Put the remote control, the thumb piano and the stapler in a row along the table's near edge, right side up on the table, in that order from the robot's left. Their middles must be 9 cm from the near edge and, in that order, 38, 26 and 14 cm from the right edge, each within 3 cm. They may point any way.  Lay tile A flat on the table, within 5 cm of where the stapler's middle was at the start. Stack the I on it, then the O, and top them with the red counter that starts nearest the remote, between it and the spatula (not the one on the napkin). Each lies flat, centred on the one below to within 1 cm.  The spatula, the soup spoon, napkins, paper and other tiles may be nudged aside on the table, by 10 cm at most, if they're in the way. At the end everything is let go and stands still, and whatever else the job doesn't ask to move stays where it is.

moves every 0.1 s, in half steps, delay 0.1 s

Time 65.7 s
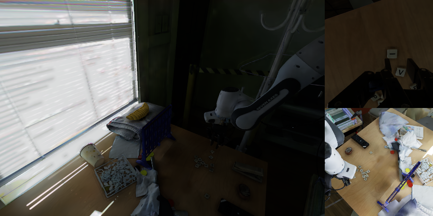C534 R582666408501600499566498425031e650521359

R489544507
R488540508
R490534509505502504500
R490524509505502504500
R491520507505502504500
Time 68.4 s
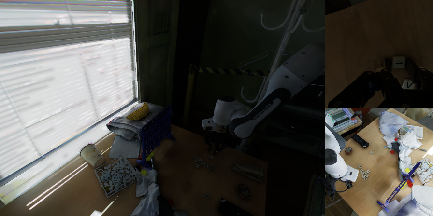C534 R580677408500600500566500425031e646527365

R505498498
R503496499
R501496498
R499496497
R499496497
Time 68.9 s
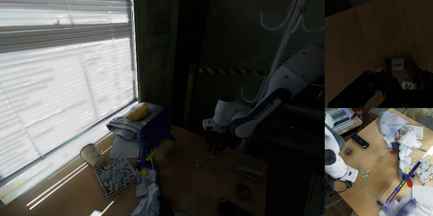C534 R581677408500600500566500425031e647527365

R499496497
R498496499
R500496500
hold
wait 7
R501500498501498498469
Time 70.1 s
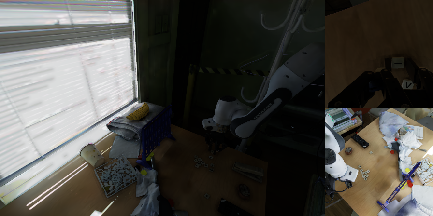C534 R581677408500600500566500425031e647527364

R501500498501498498469
R500500500501498498473
R500500500501500498482
R500500500501500498484
R500500500501500498484
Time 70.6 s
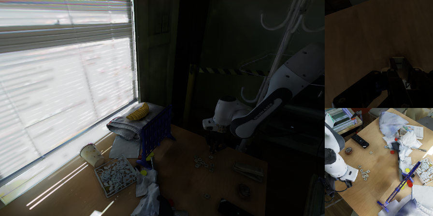C534 R581677408500600500566500425016e647527364

R500500500501500498484
hold
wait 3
R503482503
R503460503
R492438476500500500490
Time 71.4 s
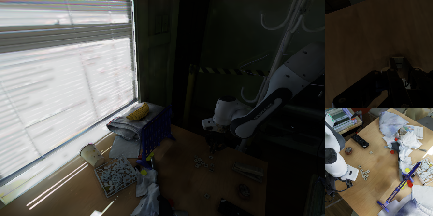C534 R581676408501600501567500426016e647525362

R481420442
R476436412497498503490
R477456397496496500490
R480476394
R487490422
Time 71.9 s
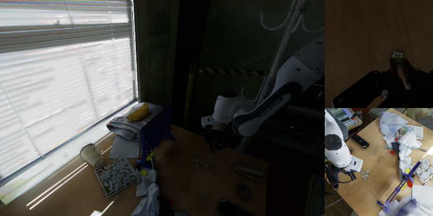C534 R576666396502600501570500428016e646519355

R481494425497502503490
R476494422
R467492413498500506490
R469492429498500506490
R468490426500500506490
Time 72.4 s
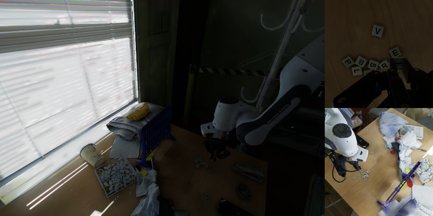C534 R573666383503600500571498429016e644516350

R465490423499502508490
R462492413499500508490
R468492430497502507490
R467492428498500506490
R464492426499500508490
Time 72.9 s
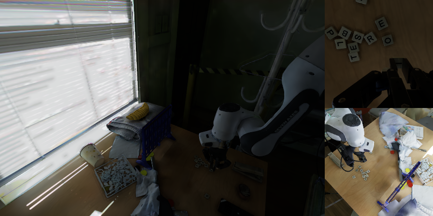C534 R569665369504600501572498431016e641514345

R460492414497500507490
R457494405497500507490
R456494402498500506490
R463494418500500506490
R465506429499498508490
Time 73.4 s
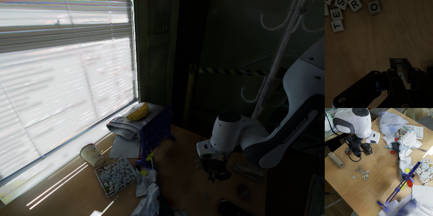C534 R563665354504600500574498433016e637513341

R469516439499498508490
R473520453497498507490
R477532470497500507490
R481538482495502507490
R483544489495502507490
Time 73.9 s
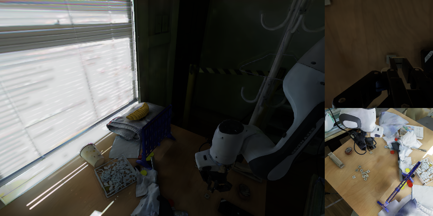C534 R561666345503600503575499434016e634513339

R480540490493502506490
R478538492493502508490
R473534492493502508490
R472532494493502508490
R472526496493502506490
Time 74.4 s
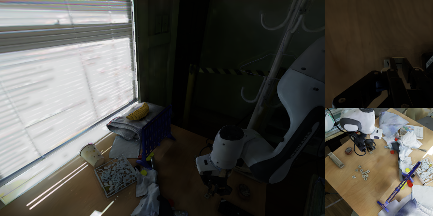C534 R562671344503600503575499434016e631515341

R472524496493502506490
R470524495495502507490
R472522494495502507490e477520515
R472522494495502507490
R473518492495502507490
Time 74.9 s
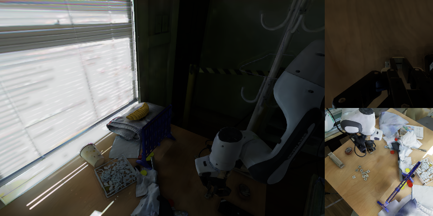C534 R562673344503600502575499434016e629517342

R474514495495502507490
R474514495493502506490
R474512495493502506490
R478512496493502506490
R486510497496502505490
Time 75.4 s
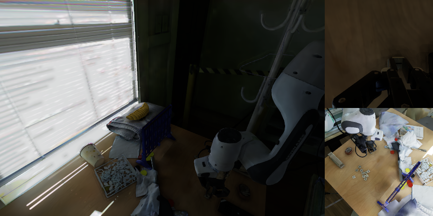C534 R560674344502600502575500434016e628518342

R493508497
hold
hold
hold
hold
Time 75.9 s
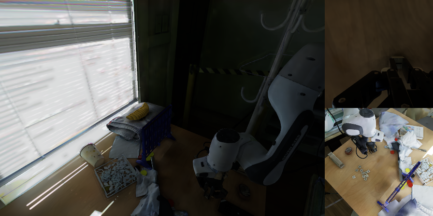C534 R558676343500600500575500433016e627519344

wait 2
R502496501
R502496501
R502496501
R502496501
R502496501
R502496501
R502496501
R502496501
R502496501
R504498501
R504498501
R504498501
R504500500
R504500500
R504500500
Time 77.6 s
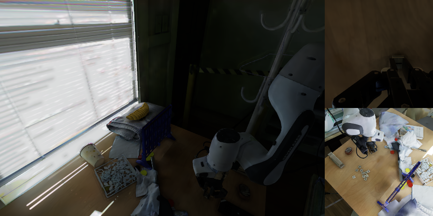C534 R558675343500600500575500434016e627519344

R504500500
hold
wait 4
R500498500498500499518
R500498500498500499518
R500480500498500499518
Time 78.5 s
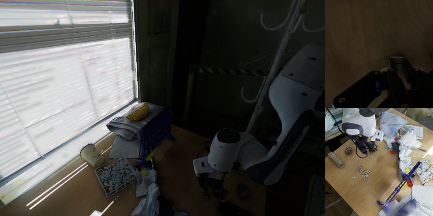C534 R559675343500600500575500434025e628518343

R500464500498500499509
R505436510498496499500
R515414523499490497500
R529422547501474496500
R541438567501460496500
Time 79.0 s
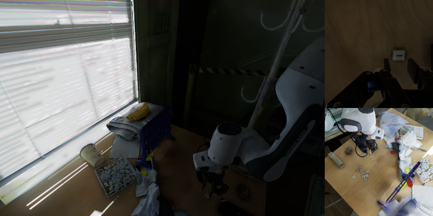C534 R557666346498600500577501436034e633515341

R550464578501452496500
R549484580500448496500
R543496578497448497500
R538502574495448496500
R522502549495460496500
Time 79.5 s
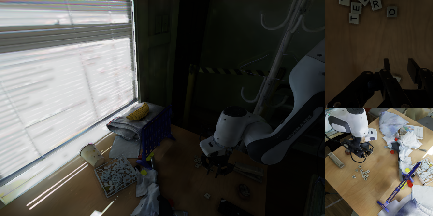C534 R566661361499600502591502459034e641511340

R516504542494464498500
R507506537494464498500
R505506538494466498500
R500508534494472500500
R495512530494478500500
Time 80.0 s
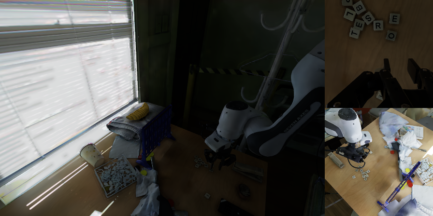C534 R571661370501600502598500478034e645511343

R493516525494482500500
R492518522494484500500
R490520522496486500500
R492520522496488500500
R493520525496490500500
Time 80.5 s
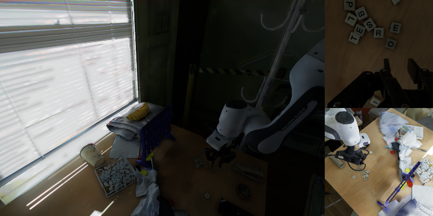C534 R573662373500600502599500487034e646512345

R493520525494490500500
R490518522496492500500
R489516517496492500500
R489512513496494500500
R488510510496494500500
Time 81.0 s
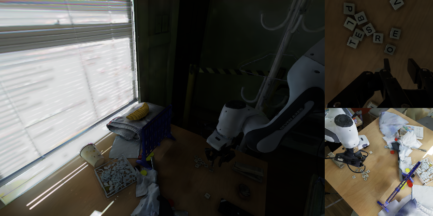C534 R574664375501600502599500489034e646513348

R488510510496496500500
R488510510496496500500
R490510509
R492508505
R495504502
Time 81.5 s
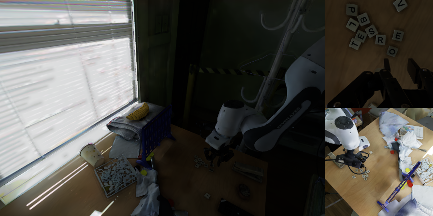C534 R572665377500600501600500491034e646515350

hold
R499498497
R500496496
R501494496
R501494496
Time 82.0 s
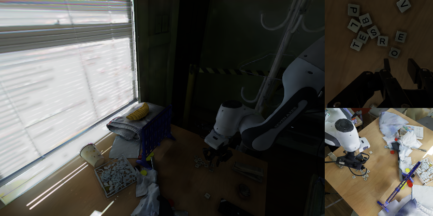C534 R572666377500600500600500492034e647516352

R504496500
R504496500
R506496500
R504496500
R504496500
R504496500
R504498500
R503498497
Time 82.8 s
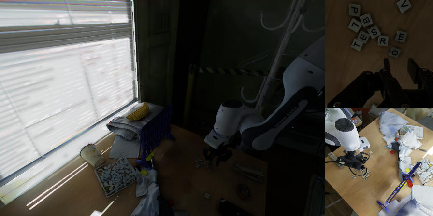C534 R572665377500600500600500492034e647516352

R503500497
R501500496
hold
hold
hold
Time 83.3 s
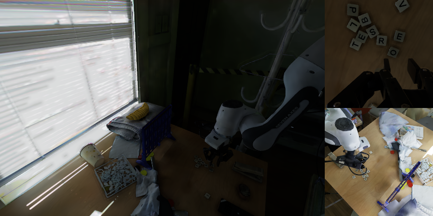C534 R572665377501600500600499492034e647515351

hold
R497514501
R497528503
R494542504
R492552504
R486550503
R480548503496498505500
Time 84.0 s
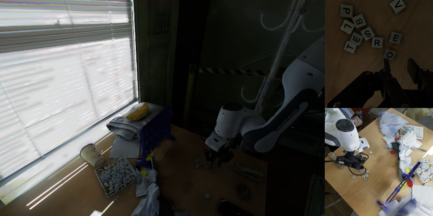C534 R574668376503600501600498491034e646516352

R476542506498498506500
R476536508498498506500
R478534509
R478532509
R479530509
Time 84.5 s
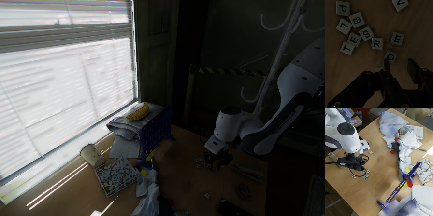C534 R574672376503600500600498491034e644519355

R480528507
R480526507
R478524507
R478522507
R480522507
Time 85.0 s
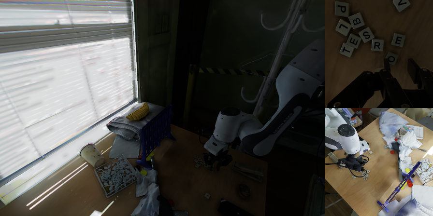C534 R574674376502600500600498491034e644520356

R481522506
R483524504
R487524501
R492520499
R496512500
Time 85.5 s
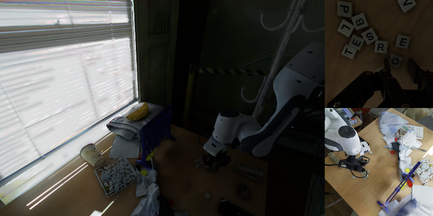C534 R573676376501600500600499492034e643522357

R495508502
R495504502
R495502502
R495502502
R495502502
R497504501
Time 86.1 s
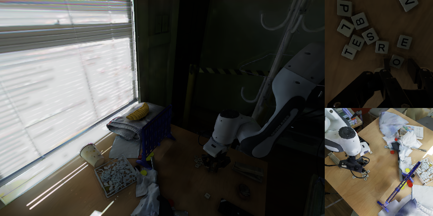C534 R572677376501600500600499492034e642523358

hold
hold
hold
hold
hold
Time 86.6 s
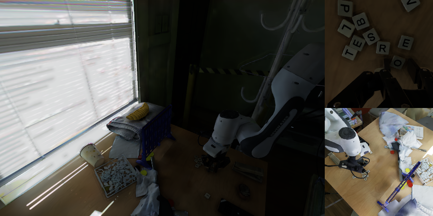C534 R572677377500600500600500492034e642523359

hold
R500498500500500500466
R503498499500500500466
R503498499500500500470
R503498499500500500479
R503498499500500500479
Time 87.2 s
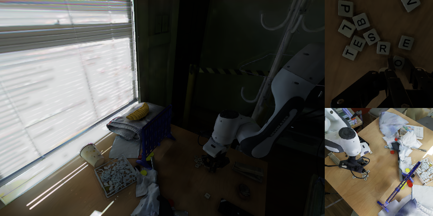C534 R572677377500600500600500492022e642523358

R503498499500500500479
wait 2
R503478499
R503458499
R494434481500512500490
R491416462501524498490
R492426435500534496490
R493444416501542492490
R503464424502536490490
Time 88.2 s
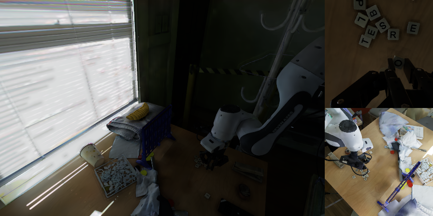C534 R565667371496600499597504477022e643518352

R500476421502538490490
R494482419501540492490
R496484432500536494490
R491484426500538494490
R488486423500542494490
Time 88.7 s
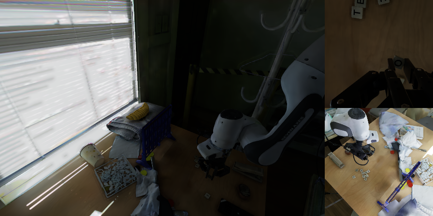C534 R562665358498600500591502458022e639514345

R490486434500534494490
R491500439502536494490
R496510447502536494490
R500514460502532494490
R504524474501520496490
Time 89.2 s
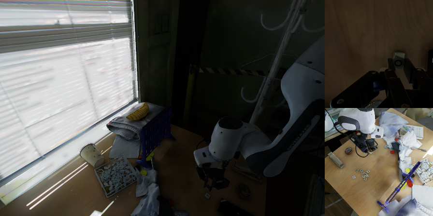C534 R558666345499600500578500437022e634514341

R504530489501512498490
R505534498
R505532498
R503530499
R499528497
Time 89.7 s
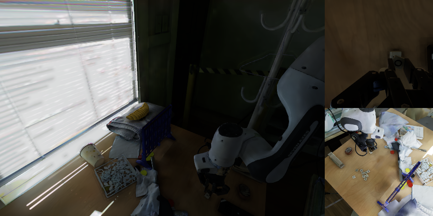C534 R559670343500600500575500433022e631515341

R496526499
R494520500
R492518499
R491516501
R491514501
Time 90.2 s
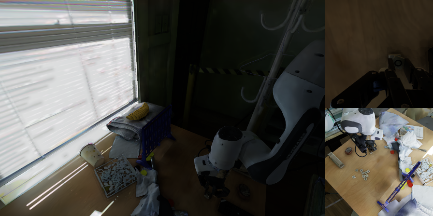C534 R559673343500600500574500433022e629517342

R493514502
R493510502
R493508502
R493506502
R493506502
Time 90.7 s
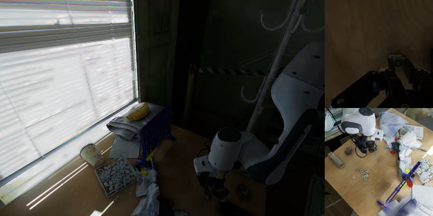C534 R559674343500600500574500433022e628518343

R496506500
R498506499
hold
hold
hold
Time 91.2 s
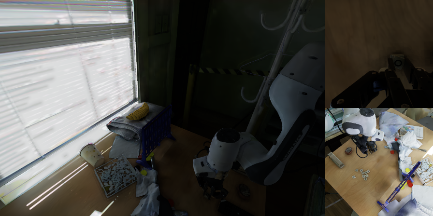C534 R558675343500600500574500433022e627519344

hold
hold
R500496500500500500524
R500494500500500500524
R502480501500500500523
R502466501500500500515
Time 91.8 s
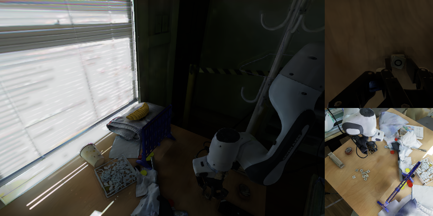C534 R558675343500600500574500433035e628519343

R494436500500500500506
R487408500
R468414499
R454428498504496495500
R447450493502496494500
